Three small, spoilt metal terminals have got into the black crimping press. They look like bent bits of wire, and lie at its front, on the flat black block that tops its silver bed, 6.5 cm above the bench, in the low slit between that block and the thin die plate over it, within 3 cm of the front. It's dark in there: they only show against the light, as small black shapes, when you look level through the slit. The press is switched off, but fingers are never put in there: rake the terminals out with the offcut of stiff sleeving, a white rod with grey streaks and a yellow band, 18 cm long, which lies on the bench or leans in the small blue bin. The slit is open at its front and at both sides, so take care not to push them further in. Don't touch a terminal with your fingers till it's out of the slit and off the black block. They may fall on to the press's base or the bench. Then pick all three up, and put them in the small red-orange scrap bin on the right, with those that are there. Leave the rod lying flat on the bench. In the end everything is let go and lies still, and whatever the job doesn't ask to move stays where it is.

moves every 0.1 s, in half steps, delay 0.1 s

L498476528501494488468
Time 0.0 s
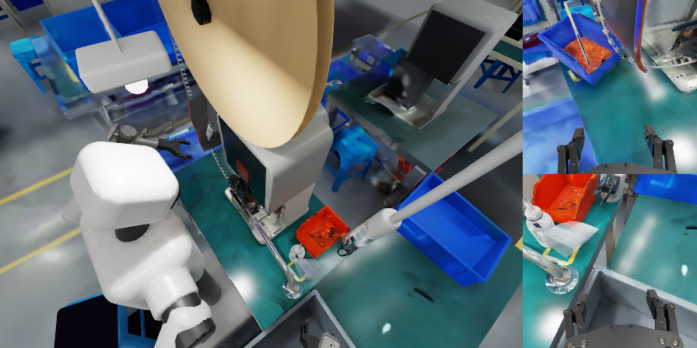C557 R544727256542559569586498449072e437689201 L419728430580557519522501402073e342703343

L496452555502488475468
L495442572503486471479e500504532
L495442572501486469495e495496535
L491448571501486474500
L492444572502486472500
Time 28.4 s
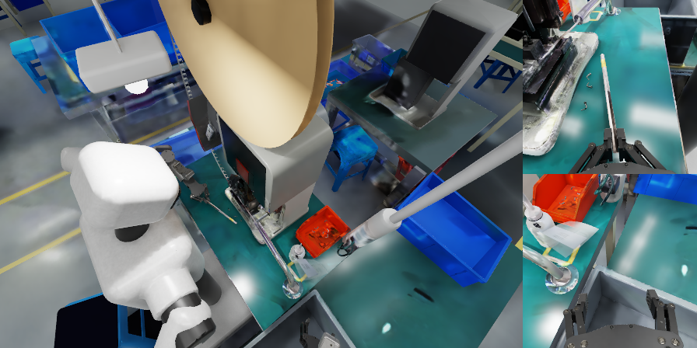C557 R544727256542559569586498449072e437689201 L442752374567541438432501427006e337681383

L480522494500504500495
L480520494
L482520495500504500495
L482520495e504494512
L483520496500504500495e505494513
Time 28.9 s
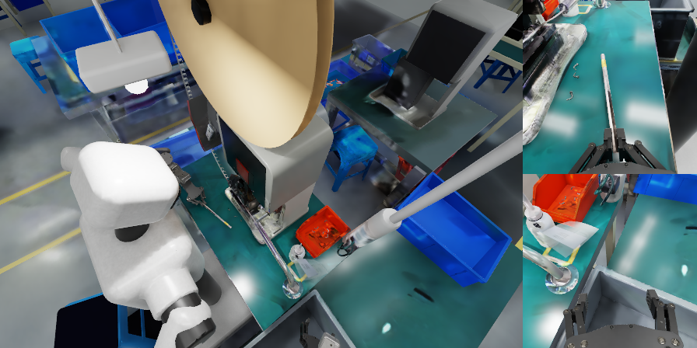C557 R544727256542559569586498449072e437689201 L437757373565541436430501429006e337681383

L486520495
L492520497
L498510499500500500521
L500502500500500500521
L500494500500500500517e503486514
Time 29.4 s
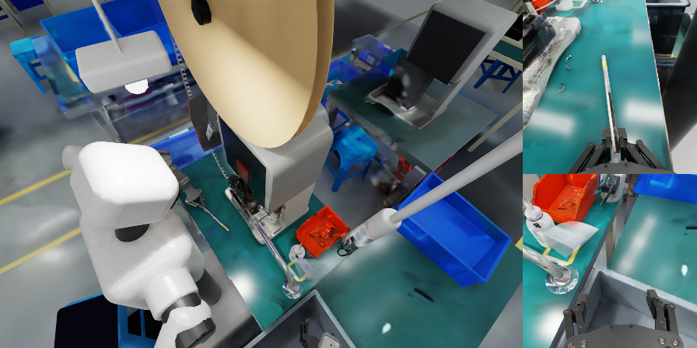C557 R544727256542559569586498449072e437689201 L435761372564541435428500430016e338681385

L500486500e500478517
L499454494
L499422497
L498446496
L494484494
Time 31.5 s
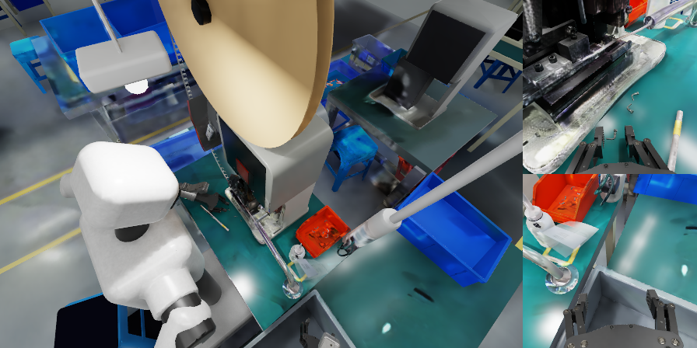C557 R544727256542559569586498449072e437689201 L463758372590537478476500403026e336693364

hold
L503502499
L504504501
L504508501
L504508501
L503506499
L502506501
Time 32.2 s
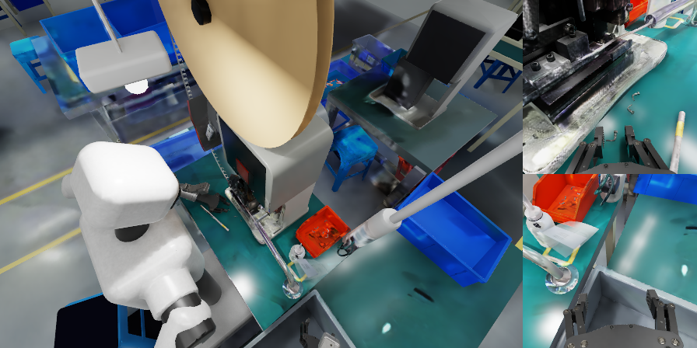C557 R544727256542559569586498449072e437689201 L464759371590537478476500403026e337695364

L502508501
L503510499
L503508499
L502508501
L500508500
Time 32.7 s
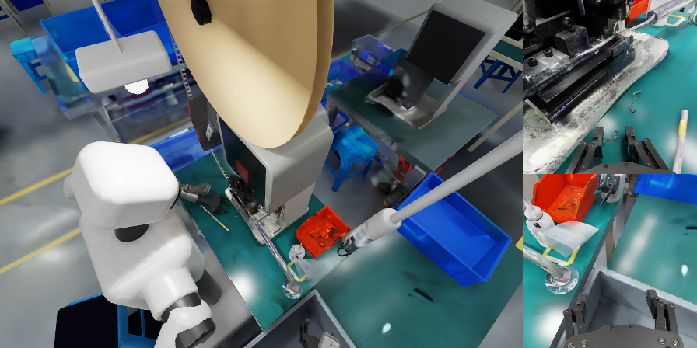C557 R544727256542559569586498449072e437689201 L464761372590537478476500403026e338696364

L498508499
L498508499
L498512499
L500500500
L500500500500500500500
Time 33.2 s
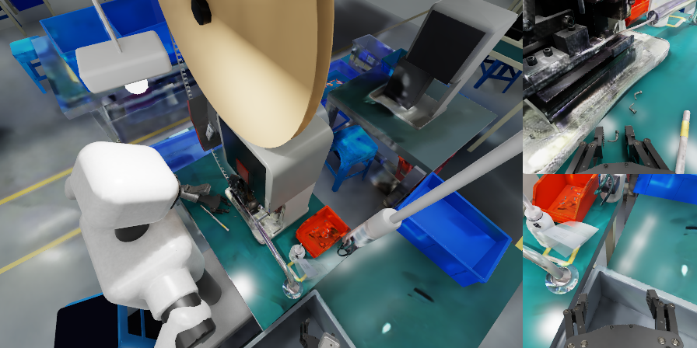C557 R544727256542559569586498449072e437689201 L465761372591536478476500403026e338696364

hold
hold
L501504498500500500491
L503508499500500500491
L503506499500500500493
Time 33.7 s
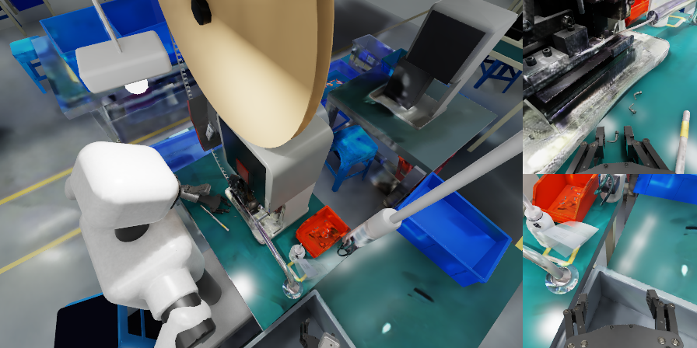C557 R544727256542559569586498449072e437689201 L465761371591536478476500403021e338697364

L502506501500500500492
L500506500499500502493
L500506500501500503486
L500506500501500503489
L500506500499500502494
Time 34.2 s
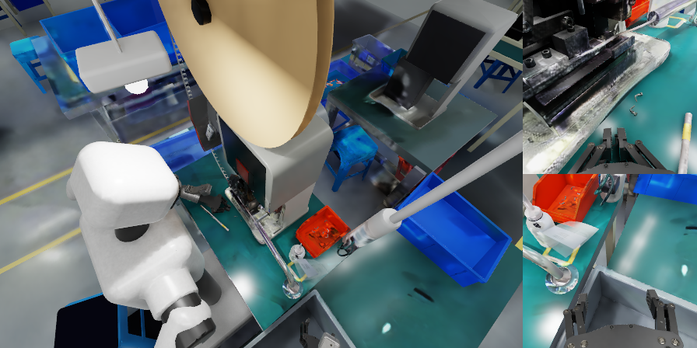C557 R544727256542559569586498449072e437689201 L466762371591536478476500403008e339697364

L498506499499500502494
L498506499502500501494
L497506501
L497506501
L497506501
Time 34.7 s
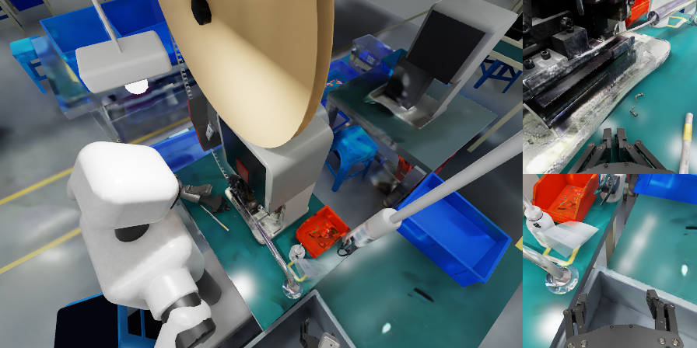C557 R544727256542559569586498449072e437689201 L466762371591535478476501403008e339697363

L497506501
L497506501
L488502492499498502494
L478500485
L475498480
L475498483499498502495
L481498482499494502495
L485496480500494500495
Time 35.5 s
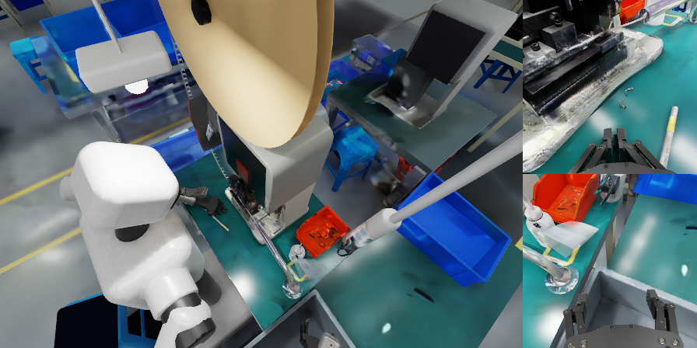C557 R544727256542559569586498449072e437689201 L461761368591536480478500402007e336694361

L496496478500488500495
L507496478499484502495
L515496471497482501495
L516498472497480501495
L516498472497480501495
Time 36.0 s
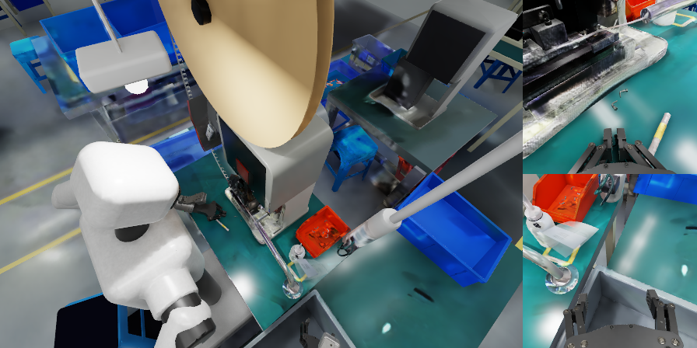C557 R544727256542559569586498449072e437689201 L462762364592538492491501400007e334693352

L518498473497480501495
L511494481497488501514
L505490489497496501509
L501486498498500499518
L503480502499500497511
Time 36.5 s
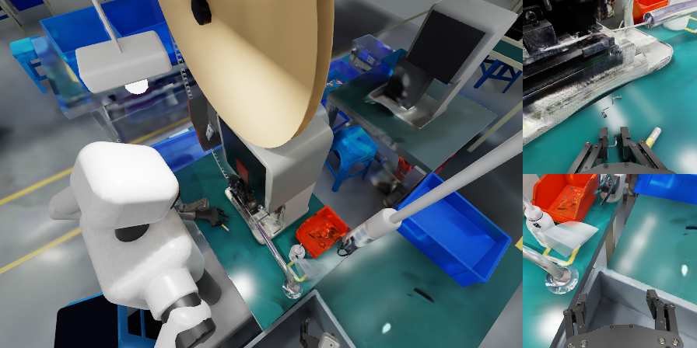C557 R544727256542559569586498449072e437689201 L464761360592539502502499400017e334693345

L481448521500502493508
L458418537501504488500
L445412557501506484500
L443418567501508481500
L440424575502508482500
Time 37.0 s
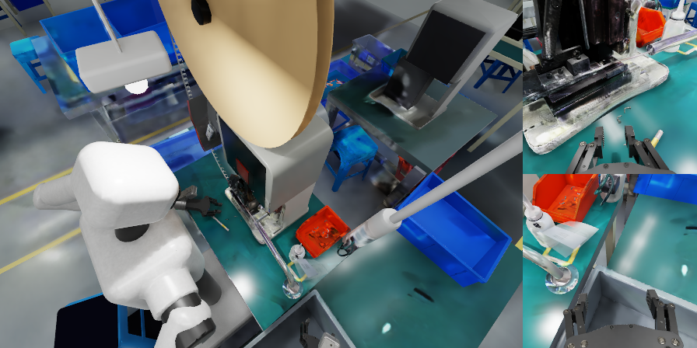C557 R544727256542559569586498449072e437689201 L456746368595530498499497400026e328682349

L438426574504506483500
L438428574503506485500
L438426574501508484500
L438426574502508482500e495480487
L440428575502506482500e498502474
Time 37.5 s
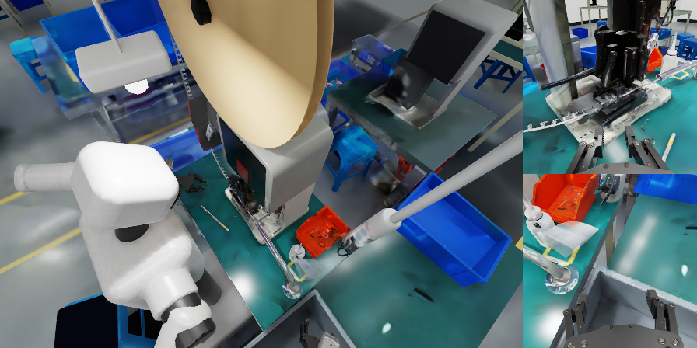C557 R544727256542559569586498449072e437689201 L441726385599514491491497400026e324667355

L464454553503500488500
L490484522505500496500
L502494501
L503494502
L503494502
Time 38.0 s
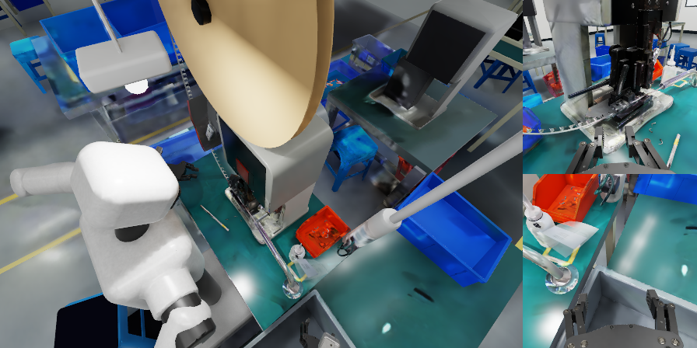C557 R544727256542559569586498449072e437689201 L434720393599508490490498401026e323667352

L502494501
L502494501
hold
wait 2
R483472529501486503460
R465444559501472506460
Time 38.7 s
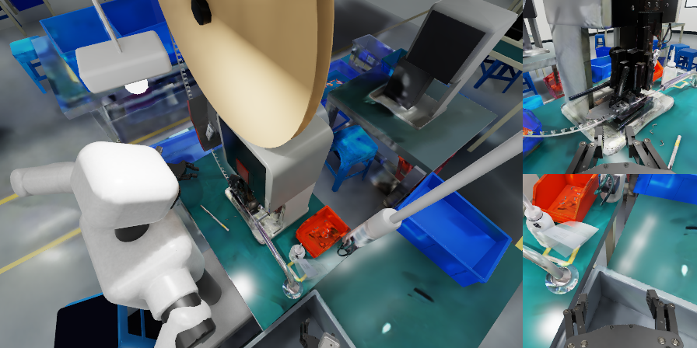C557 R544726257541559570587499450066e438689200 L435719394599508490490499401026e323667352

R460438562499466509466
R460446552498466513486e557444454
R477470528499480509495e537454467
R489496505496494502500
hold
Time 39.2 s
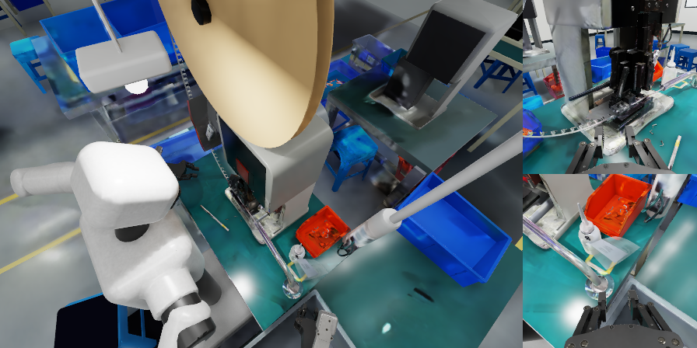C557 R536715268520561577596506471027e447681193 L435719394599508490490499401026e323667352

hold
hold
hold
R501502503e503502499
R497506515502496501500e508508503
R489510534505492503500e516518506
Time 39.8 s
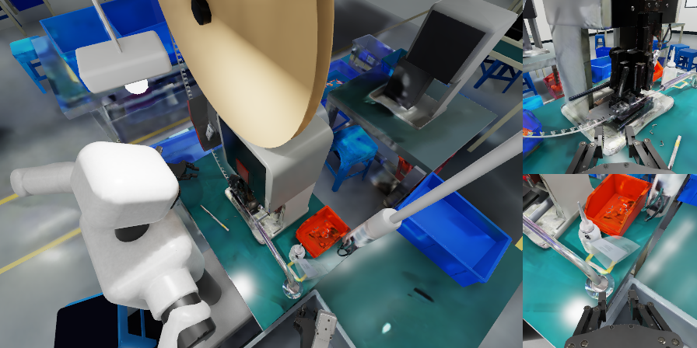C557 R535715268519561577596506471027e447681193 L435719394599507490490499401026e323667352

R483512554507488504500e519528511
R475512573509484504500e526536515
R467510589512480503500e531542518
R460508599512476503500e538546523
R454504611512472501500e547548527
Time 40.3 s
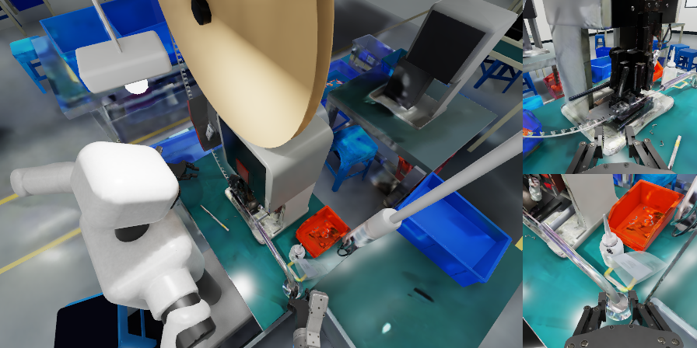C557 R530719284508556582598511483027e453689197 L435719394599507490490499401026e323667352

R446498620513468499500e554550531
R436492623511464498500e559550537
R427486622509460497500e566546542
R420480619510458492500e569542544
R412478612508458488500e571536548
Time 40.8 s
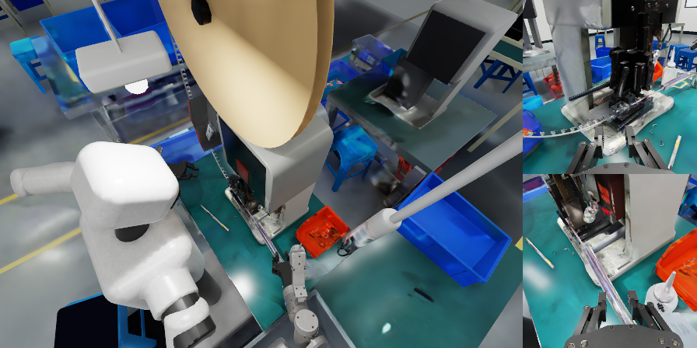C557 R514719313483549585599510514027e466700205 L435719394599507490490499401026e323667352

R406476600506456487500e575528550
R404476589503456485500e578522553
R404482575501456481500e578514553
R403486562500456478500e576506551
R408492547498458477500e573498549
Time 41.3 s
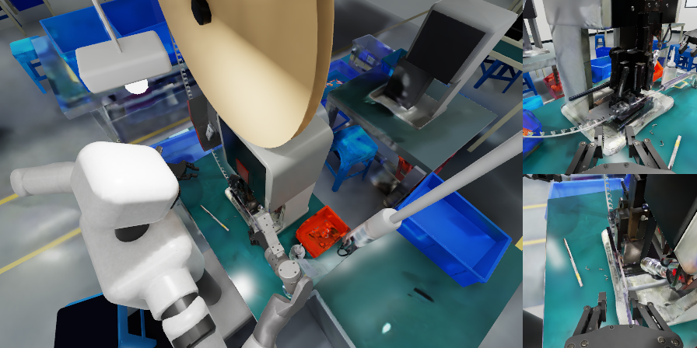C557 R491715336459551576587497549027e484706218 L435719394599507490490499401026e323667352

R416498532497462476500e570492547
R423504521497464476500e566486542
R433510510495466475500e562482540
R445514504495470475500e556480538
R453516498494474477500e550478534
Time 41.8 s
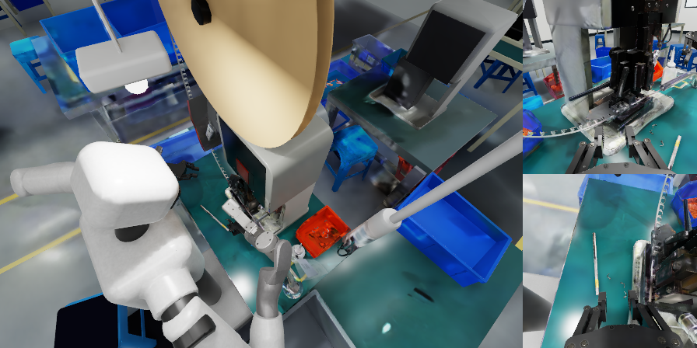C557 R472717342450563559566483573027e500704229 L435719394599507490490499401026e323667352

R464518493495478479500e543478529
R473516489495480482500e536478522
R482516490496484485500e529482517
R488512492495490489500e520486513
R493508493497494493500e513490506
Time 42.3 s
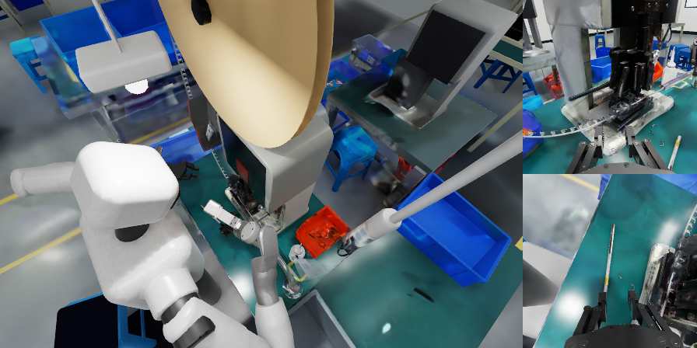C557 R464721341452573548550478584027e509700235 L435719394599507490490499401026e323667352

R498502496e506496502
hold
hold
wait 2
R498502503e501500506
R488508514496498502500e506504523
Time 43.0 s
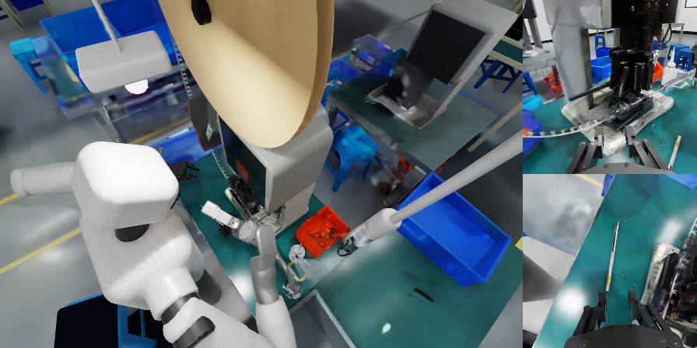C557 R464722340453575547548477585027e511699237 L435719394599507490490499401026e323667352

R475516527494494506500e511506548
R463524538491490503500e517504572
R453534545487486501500e522500592
R444546547483482496500e523490609
R445558542479480488500e522478621
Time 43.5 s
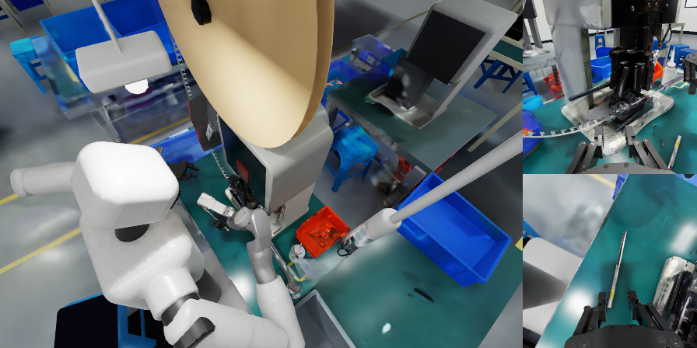C557 R455728348448577536541486590027e514699252 L435719394599507490490499401026e323667352

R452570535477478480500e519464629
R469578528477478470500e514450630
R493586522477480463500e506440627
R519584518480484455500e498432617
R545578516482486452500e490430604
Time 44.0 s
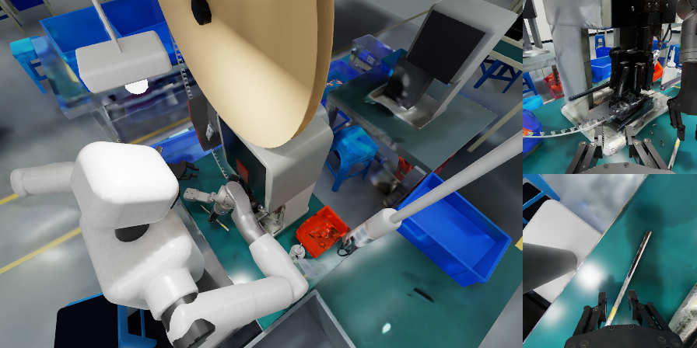C557 R447747355463592511523498597027e517689282 L435719394599507490490499401026e323667352

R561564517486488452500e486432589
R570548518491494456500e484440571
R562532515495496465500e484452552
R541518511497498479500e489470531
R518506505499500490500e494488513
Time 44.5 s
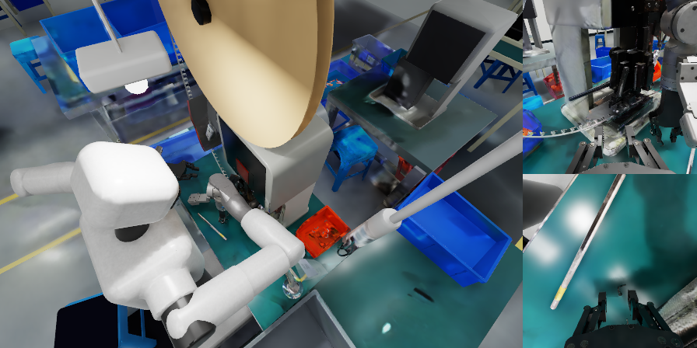C557 R461760359497600500516500599027e514675300 L435719394599507490490499401026e323667352

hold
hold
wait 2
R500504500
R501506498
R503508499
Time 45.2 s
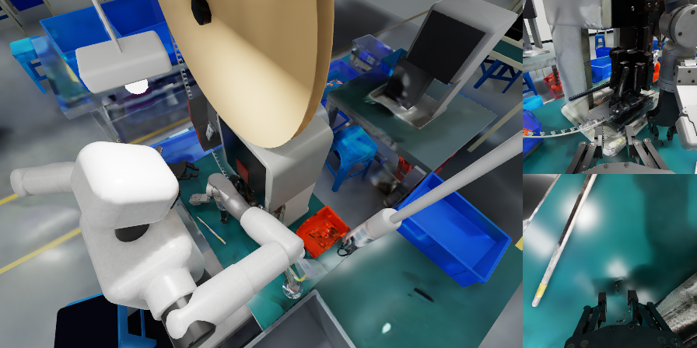C557 R463760359500600500516500599027e514673302 L435719394599507490490499401026e323667352

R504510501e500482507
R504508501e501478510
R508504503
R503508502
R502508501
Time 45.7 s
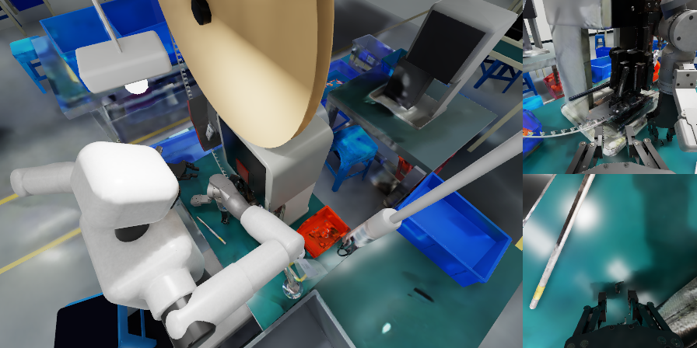C557 R463762359500600500516500599027e514671302 L435719394599507490490499401026e323667352

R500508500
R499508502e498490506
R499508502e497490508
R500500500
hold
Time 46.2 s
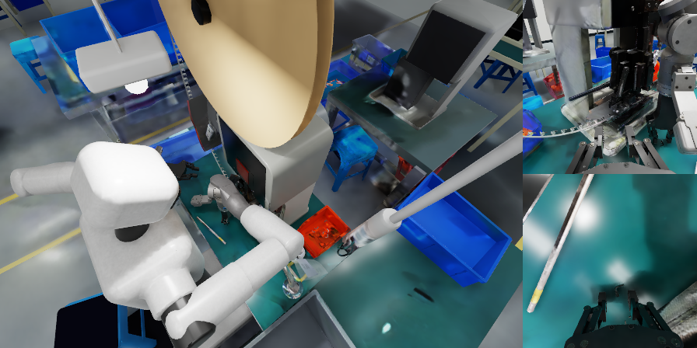C557 R463763359500600500516500599027e513670303 L435719394599507490490499401026e323667352

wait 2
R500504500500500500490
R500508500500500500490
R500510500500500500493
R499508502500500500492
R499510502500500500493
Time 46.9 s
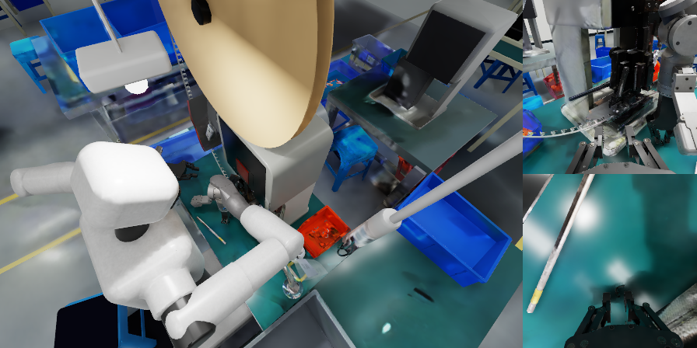C557 R463764359500600500516500599016e513670303 L435719394599507490490499401026e323667352

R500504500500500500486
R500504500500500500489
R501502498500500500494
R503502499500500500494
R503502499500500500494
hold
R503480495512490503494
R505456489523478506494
